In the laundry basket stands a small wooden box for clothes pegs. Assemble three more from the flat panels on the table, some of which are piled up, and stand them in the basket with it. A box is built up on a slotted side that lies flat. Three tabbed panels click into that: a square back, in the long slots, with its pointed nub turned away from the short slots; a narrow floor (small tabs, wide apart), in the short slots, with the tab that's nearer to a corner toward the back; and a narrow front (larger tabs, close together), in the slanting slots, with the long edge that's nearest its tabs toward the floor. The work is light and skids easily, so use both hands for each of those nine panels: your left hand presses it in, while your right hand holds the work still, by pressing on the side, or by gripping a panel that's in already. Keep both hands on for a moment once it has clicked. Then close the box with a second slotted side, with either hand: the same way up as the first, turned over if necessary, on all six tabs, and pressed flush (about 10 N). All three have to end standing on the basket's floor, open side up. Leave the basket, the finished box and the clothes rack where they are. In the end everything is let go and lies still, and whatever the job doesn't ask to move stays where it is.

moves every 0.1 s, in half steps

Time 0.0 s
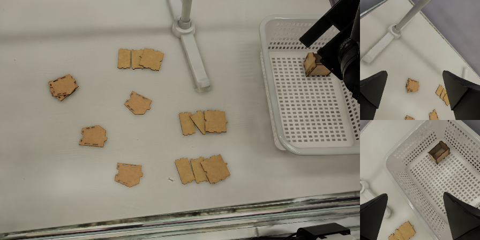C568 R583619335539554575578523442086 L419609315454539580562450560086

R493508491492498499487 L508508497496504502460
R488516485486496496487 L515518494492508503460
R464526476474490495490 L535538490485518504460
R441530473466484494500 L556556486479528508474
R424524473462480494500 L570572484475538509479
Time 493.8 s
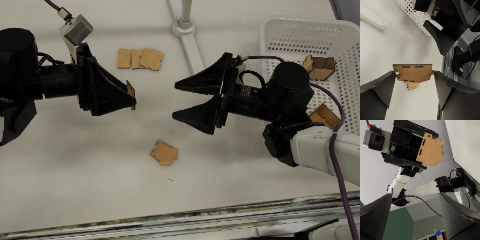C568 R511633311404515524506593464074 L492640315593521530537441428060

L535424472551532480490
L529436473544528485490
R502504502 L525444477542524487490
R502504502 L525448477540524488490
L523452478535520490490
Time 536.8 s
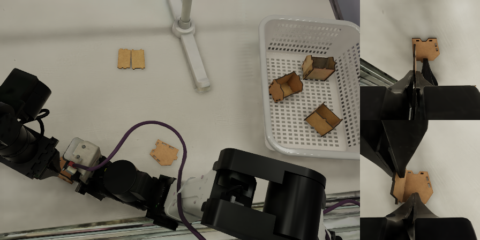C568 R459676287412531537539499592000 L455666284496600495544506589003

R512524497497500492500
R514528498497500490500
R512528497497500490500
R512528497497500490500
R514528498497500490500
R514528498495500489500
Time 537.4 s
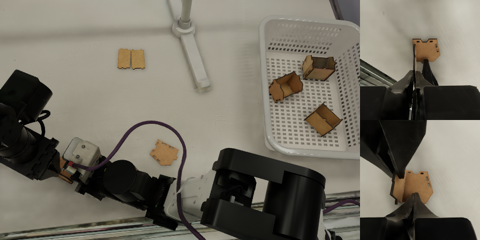C568 R459676287412531537539499592000 L455666284495600495545506589003

R514528498497500490500
R514528498497500490500
R514526498497500492500
R514526498497500492500
R514526498497500492500
R514526498497500492500
R514526498497502492500
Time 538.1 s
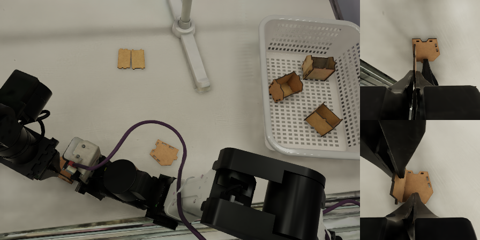C568 R459676287412531537538500592000 L455666284496600496545506589003

R512524497497502492500
R512524497497502492500
R513524495497500492500
R513522495497500492500
R513522495497500492500
R513522495497500492500
R513522495497500492500
R511520495497500492500
R511520495497500492500
R511520495497500492500
R510520497497500492500
R510520497497500492500
R510520497497500492500
R510520497497500492500 L500502500
R511520495497500492500 L500502502
R510520497497500492500 L500504502500500502498
R510520497497500492500 L498506504
R510520497497500492500 L498508502502502504498
R510520497497500492500 L496510502
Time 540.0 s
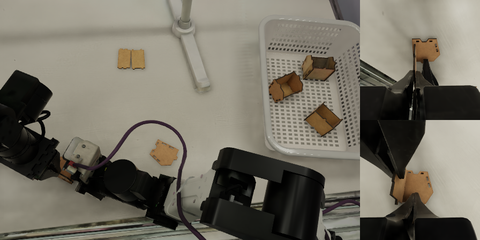C568 R459676287412530537538500592000 L455666284496600496545506589003

R511520495497500492500 L496510502
R510520497497500492500 L498508502
R510520497497500492500 L496508502
R511520495497500492500 L496510502
R510520497497500492500 L492514497497500506498
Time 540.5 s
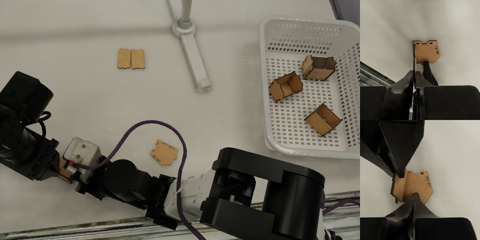C568 R459676287412530537538500592000 L455667284494600497545506589003

R510520497497500492500 L487518494495500508498
R511520495497500492500 L483524492495500509498
R510520497497500492500 L479530490494500513498
R510520497497500492500 L475540491494500515498
R511520495497500492500 L469552490494500519498
R510520497497500492500 L464566484491498523498
R510520497497500492500 L458574481489498525498
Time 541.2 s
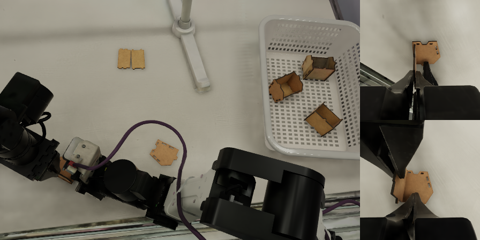C568 R459676287412530537538500592000 L454667284494600497545505589003

R510520497497500492500 L456578477487500525498
R511520495497500492500 L500500500500500500498
R511520495497500492500 L500500500
R511520495497500492500 L505490511
R511520495497500492500 L501496506
R510520497497500492500 L501496506
R510520497497500492500 L501496506
R511520495497500492500 L502496504
R510520497497500492500 L501496506
R511520495497500492500 L501496506
R511520495497500492500 L502496504
R511520495497500492500 L502496504
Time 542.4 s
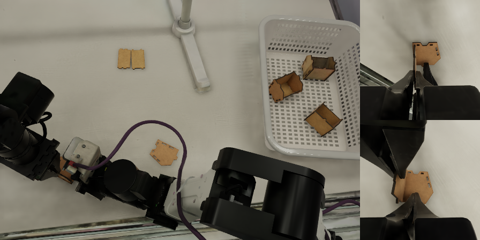C568 R459676287412530537538500592000 L454667284494600496545506589003

R510520497497500492500 L502496504
R510520497497500492500 L502496504
R506510499498500496500 L502496504
R502500500500500500500 L502496504
R494484501501500506500 L502496504
R485468504505500513500 L502496504
R483464504505500513500 L502496504
R481460506504500515500 L502496504
R481460506504500515500 L502496504
R481460506504500515500 L502498504
R483462504505500513500
R486462502503500512500
R494454499503500510500
R502448496503500508500
R515428490503500506500
R526408485501502506500
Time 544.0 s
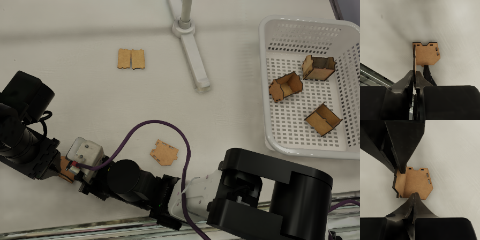C568 R462676286413534536538499592000 L455667285494600497545506589003

R530390481503502508500 L500500502500500502521
R520364482506502517500 L498502498500500502520
R508346497505506525500 L495506491498500502518
R483348504508504535500 L495508489
R465360506508504539500 L495508489
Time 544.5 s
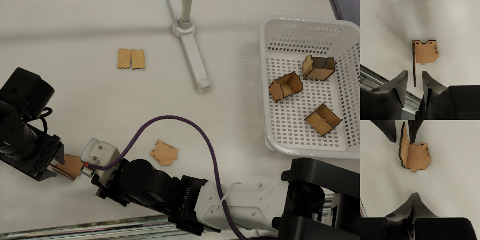C568 R474672283418546536539498592000 L455666286494600498545504589022

R471368509506506537500 L495508489
R478376536500518532500 L492502481494500503500
R481366562496528534500 L491494475489500505500
R469362561500524538500 L492492479492500503500
R456364553505518543500 L494492481492500503500
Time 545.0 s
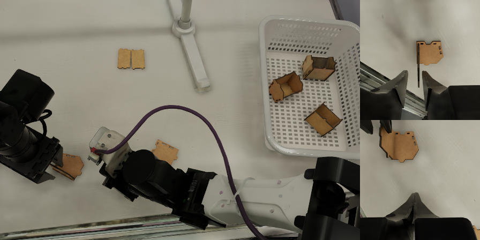C568 R480672286426554539547502588000 L454666285493600496545507589022

R444364532511510546500 L497492490
R437362523515506546500 L497492492
R433358523517504548500 L499492494
R433356525517504550500 L498492496
R435362523517504548500 L500492498
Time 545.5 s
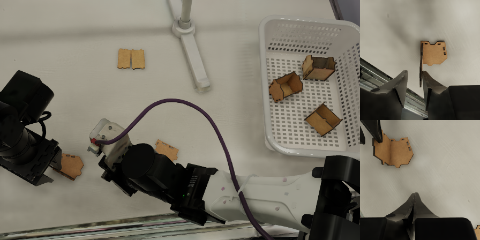C568 R478667288425551541550504586000 L454666283492600494545509589022

R452392547510514537500 L500476498
R472434569502522522500 L500462500
R487472579493526509500 L500456498
R504504591488532499540 L502454502504506498500
R514532594483536492540 L502456504504510498500
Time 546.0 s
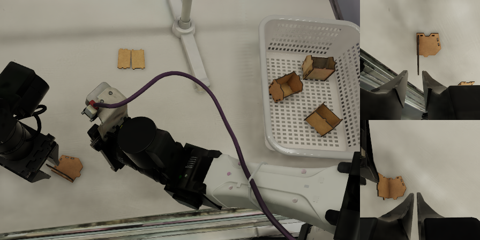C568 R473653300425541552560510579022 L454659284493600496545507589022

R515548580483532488540 L503460508506512499500
R517552582481534486524 L505466513512522497500
R518546587483536486520 L504474515516528498500
R515538582485534488511 L504482515516530498500
R518540589487536489500 L504486517520534498500
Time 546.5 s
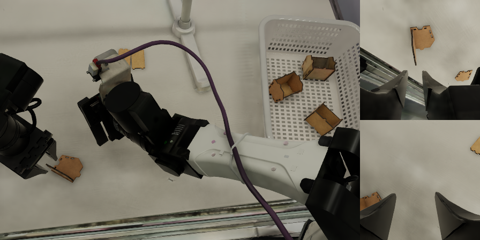C568 R475657315440551562576512563061 L455653285494600503554500584022

R522546589487538487500 L504492517522538498500
R521546583487536487500 L506494519524536499500
R523548585490538485500 L506500519526538499500
R526546587490540485500 L504508517526538501500
R525544581492536485500 L504512515522536502500
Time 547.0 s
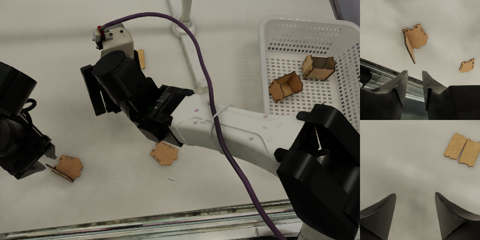C568 R477659331458558570589510544061 L455651285497599517569490571022

R528544588494540485500 L504508519526536503500
R532548590496542483500 L506506521528538505500
R529546582496538485500 L506508521526536505500
R531548586498540484500 L506506521528536505500
R534550588498542482500 L505506525529536507500
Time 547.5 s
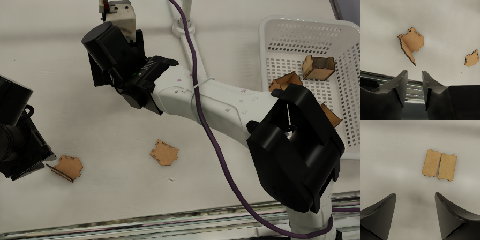C568 R479661346478561576597505523061 L455651286500596529582483555022

R533546584500540482500 L505508523527534507500
R526548587502536484500 L507504525531536510500
R527552580504532486500 L507504527531534510500
R520550577505528489500 L507504527531532510500
R517554564503522490500 L505502527529530509500
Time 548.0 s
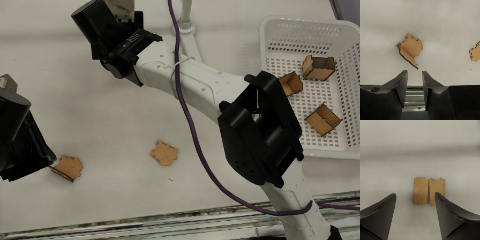C568 R480663360494560580600501506061 L455651286502591541591481538022

R514554554503516492500 L505502527529526509500
R511552544503512494500 L507502527525524509500
R510550537503508494500 L507504525523520507500
R508546535502508496500 L507502525521518506500
R509546531500506496500 L508504521521516506500
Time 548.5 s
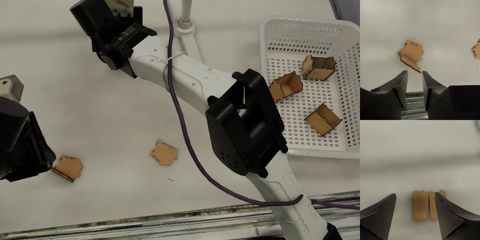C568 R480666368500558581600500500061 L455651286503586551596483523022

R511548527500506496500 L510504519521518506500
R513552524498504496500 L510504519522518504500
R514552522498504496500 L510504519520516504500
R512548519 L510504519518514504500
R508544517 L512504517514512502500
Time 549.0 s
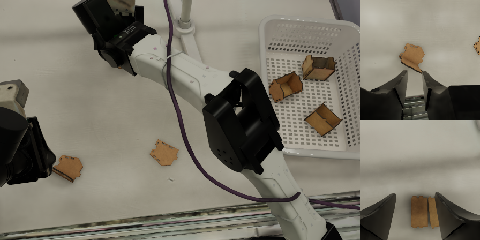C568 R480668370501559581600499499061 L455651286505582557598485514022

R507538513 L510506517512508501500
R507538513 L510504517510506499500
R507538513 L510504517510504499500
R507538513 L510504517508504499500
R507534511 L510504517508504499500
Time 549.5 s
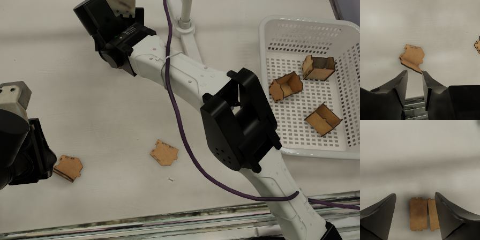C568 R481672370502559580600498499061 L455651286505581558598485511022

R505522509 L508502517508502499500
R499502508 L508498515508502497500
R495492506 L507496513506500497500
R498492502 L505496507
R498494500 L502498502
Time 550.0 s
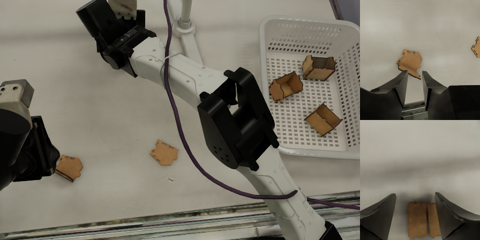C568 R481674372502559581600499498061 L456651288507579561598484510022

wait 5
R500502496
R501506494496498498500
R500514496
R502520498494498499500
R500526498492498499500
R500534498492498499500
R501538494492498499500
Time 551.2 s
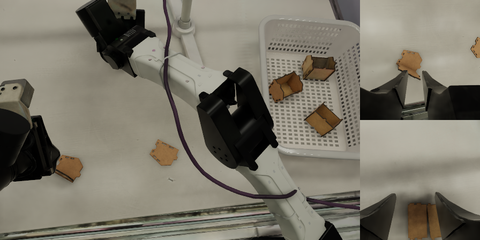C568 R481674372503559581600498498061 L456651288507579561598484510022

R503540490490498499500
R504534484488498499500
R504536478484498498500
R505536470480498498500
R504536464476498499500
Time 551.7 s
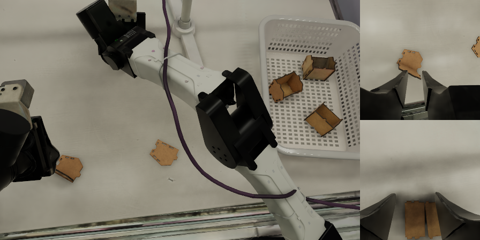C568 R482676370504561579600496498061 L456652288507579561598484510022

R500530462476498501500
R496524461475498503500
R496520467479498504500
R495518469479498504500
R495516471481498504500
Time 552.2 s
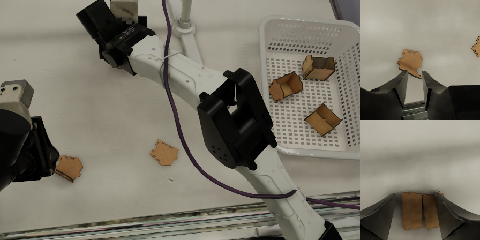C568 R483677367505567574600495498061 L456652288507579561598484510022

R493516473483498504500
R493516477485498504500
R494514483488498503500
R493514489488498503500
R492514495490498503500
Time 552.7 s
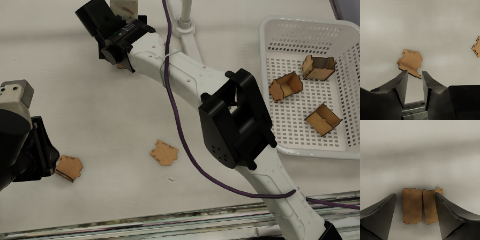C568 R483676366504569573600495498061 L456652288507579561598484510022

R492520497490498503500
R495526491490498503500
R495526489490498503500
R497522488490498503500
R497522488490498503500
R497522488492498501500
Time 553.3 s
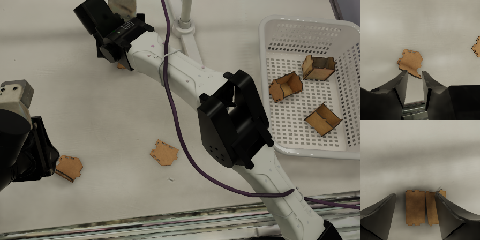C568 R482676367504569572600496499061 L456652288507579561598484510022

R497522490492498501500
R499520490492500501500
R499518492494500501500
R500510496
R500510496
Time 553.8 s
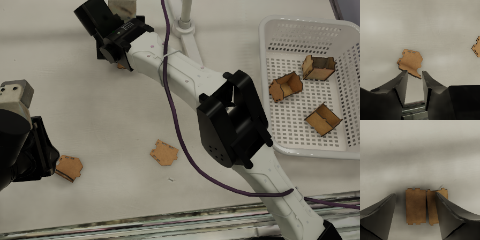C568 R482677366503571571600497499061 L456652288507579561598484510022

R500510496
R500510496
R500508496
R500508496
R500508496
R500508496
R500508496
R500508496
R500508496
R500506500
R500504502
R499500512504498500500
R496498520506498503500
R495500526510498503500
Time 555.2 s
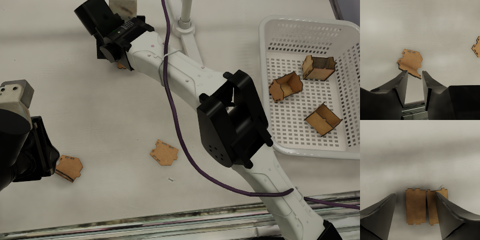C568 R482677366503571570600497499061 L456652288507579561598484510022

R494502534513498506500
R496508534514500504500
R498516532512500501500
R503518527510500501500
R506522521506500499500
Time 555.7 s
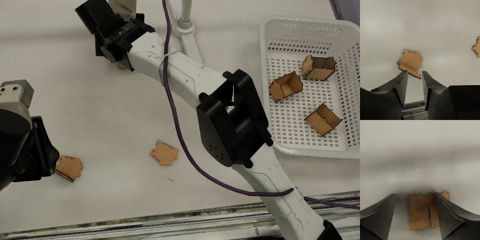C568 R480677369501568573600500499061 L456652288507579561598484510022

R508522517506500497500
R511522513
R511522513
R511522511
R513524508
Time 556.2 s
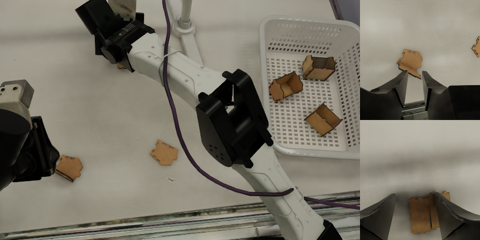C568 R480677369500567574600501499061 L456652288507579561598484510022

R511524505498500496500
R512524501
R513524495496500496500
R513524491494500495500
R514524485492500495500
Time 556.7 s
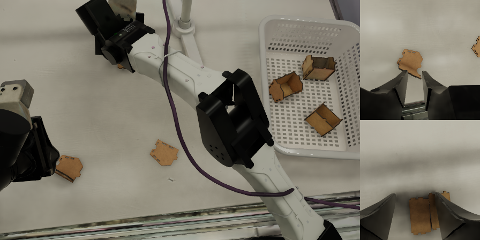C568 R480677370500566575600501499061 L456652288507579561598484510022

R514526481492500495500
R515526476491500495500
R515526472489500493500
R514526465487500492500
R514526461485500492500
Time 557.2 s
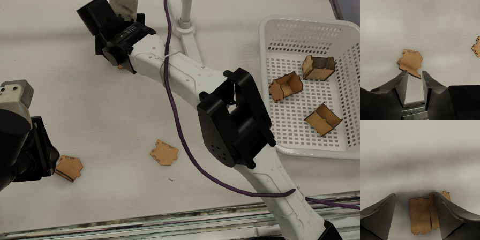C568 R480676370499566576600503498061 L456652288507579561598484510022

R515526459483498492500
R519526460483498490500
R517526456483496488500
R519528456481496488500
R519528454481496486500
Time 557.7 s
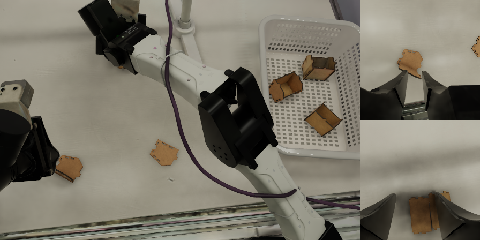C568 R480676369499565576600505497061 L456652288507579561598484510022

R521528458480496484500
R523528458480496482500
R520524464480496482500
R519520472484496482500
R517520478486496482500
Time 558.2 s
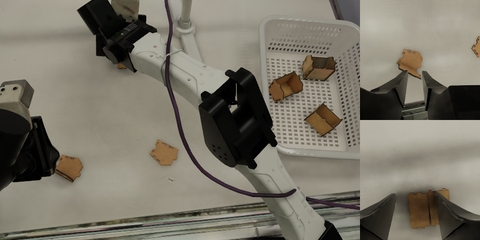C568 R480676368500569573600503497061 L456652288507579561598484510022

R514518483490498485500
R511516487493498487500
R513516487493498487500
R514516485493498489500
R512516485493498489500
R511514487495498489500
R511514487495498489500
R511514487495498489500
R511514487495498489500
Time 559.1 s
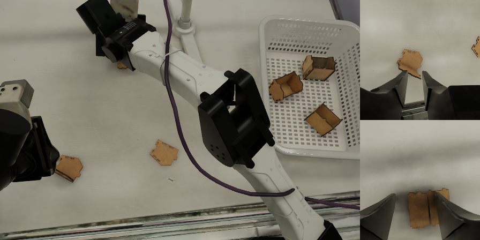C568 R481677367500570572600502498061 L456652288507579561598484510022

R510514487495498489500
R509514489495498491500
R507514491497498492500
R507512493497498494500
R505512494
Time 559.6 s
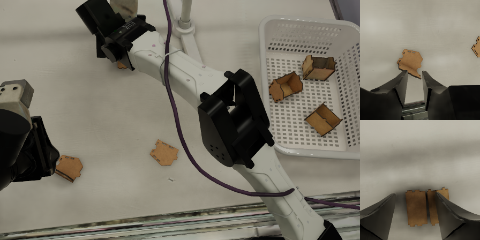C568 R481677367501571571600499499061 L456652288507579561598484510022

R505512494
R505510494
R504510496
R504510496
R504510496
R504510496
R504510496
R504510496
R504510496
R504510496
R504510496
R502508496498500500481
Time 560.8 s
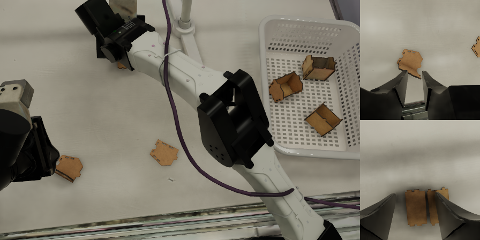C568 R482677367502570571600498499059 L456652288507579561598484510022

R501506494500500500481
R495502487500498504486
R484496482501494510500
R483496472499490510500
R484498462497488508500
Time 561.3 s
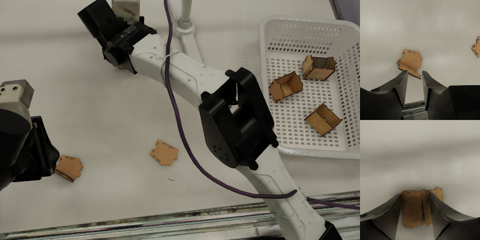C568 R484677366504568573600497498043 L456652288507579561598484510022

R485502454495486506500
R485508450494486503500
R485508456492488503500
R485510458492488503500
R487514458490490501500
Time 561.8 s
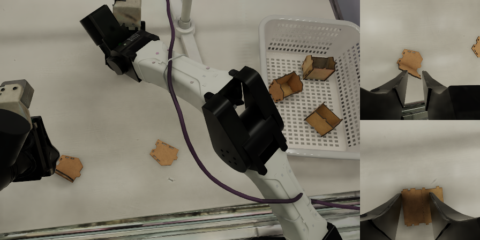C568 R484677363502567574600497500043 L456652288507579561598484510022

R487514458490490501500
R486514460488490501500
R486514462488490501500
R486514462486490500500
R484514462486490500500
R484514462486490500500
R482514462486490500500
R480514462486490500500
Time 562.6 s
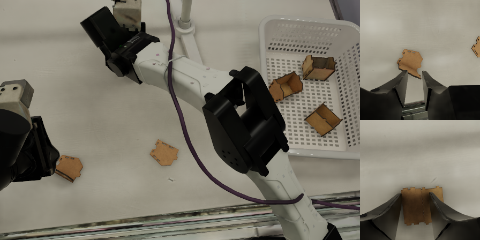C568 R484677363502566575600497500043 L456652288507579561598484510022

R478514461486490500500
R476514463488490501500
R474514465488492503500
R471514469490492503500
R469514470489492505500
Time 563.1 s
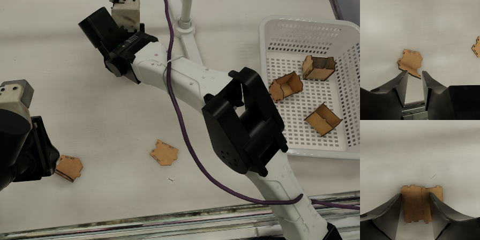C568 R484677362503568573600495501043 L456652288507579561598484510022

R469512472491492505500
R467512472491492505500
R465512472491492507500
R463512472491492507500
R463512472493492507500
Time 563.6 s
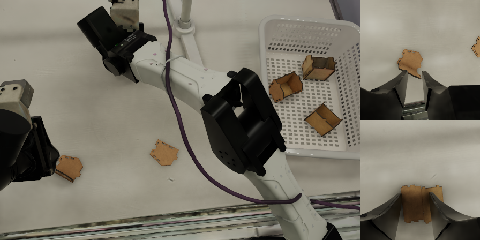C568 R484677362504568573600494501043 L456652288507579561598484510022

R463512472493492509500
R463512472493492509500
R463512474493492509500
R463512474493492509500
R463510474493492509500
R463512474491490509500
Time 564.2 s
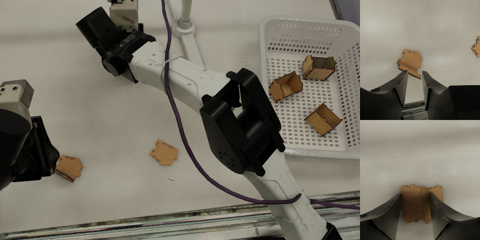C568 R484677361505568573600493500043 L456652288507579561598484510022

R463510474491490511500
R463510474493490511500
R463512474493490511500
R463512474493490511500
R463512474493490511500
R463512474493490511500
R463512474493490511500
R500500500500500500500
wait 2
R496502498
R496504496
R499508494496498500500
R499510494
R499512492
R499512492
R499512492
R499510494
R501510494
R503510494496498500508
R506510497498498500508
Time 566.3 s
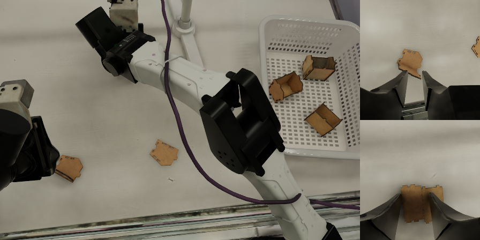C568 R484677361505568573600492500046 L456652288507579561598484510022

R512510497498498500515
R516510498498498502510
R518510498496498502515
R518512500494496501509
R516512498494496501512
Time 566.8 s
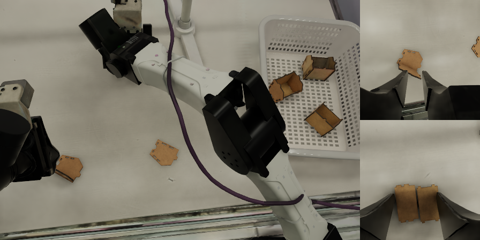C568 R487677361507567574600492499066 L456652288507579561598484510022

R512512497494496501507
R507512495494494501505
R504512496494494501500
R502512496494494501500
R504512496494494501500
R505510494492494499500
R507508493492494499500
R505498492492494499500
R505488492492494499500
R499482494492492501500
R492478495492488503500
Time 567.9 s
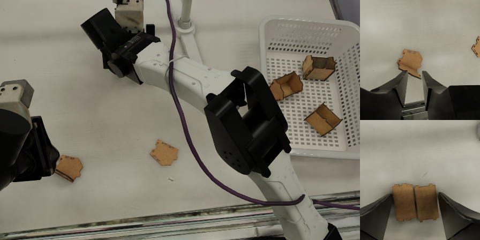C568 R488677361507568573600492499071 L456652288507579561598484510022

R486480500491486505500
R481480504493486507500
R475478505495484509500
R473478509499486512500
R469478511501486512500
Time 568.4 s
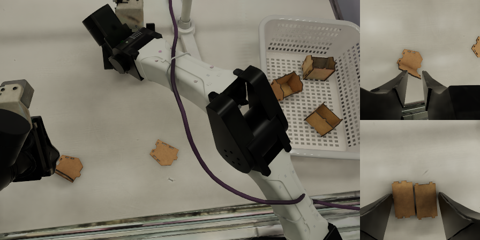C568 R488677360505571570600492502071 L456652288507579561598484510022

R462476512500484514500
R460476512500484514500
R460476512502486516478
R460476512504488517478
R464476512504490515483
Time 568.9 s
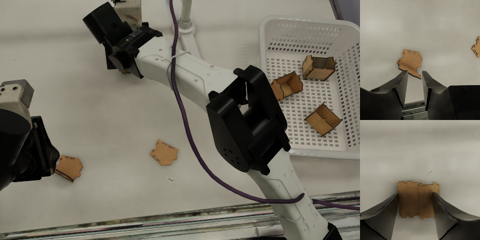C568 R487677360501573568600492506052 L456652288507579561598484510022

R470474515507492513500
R470474515507494513500
R470474515507494513500
R472474515507494513500
R474476513507496513500
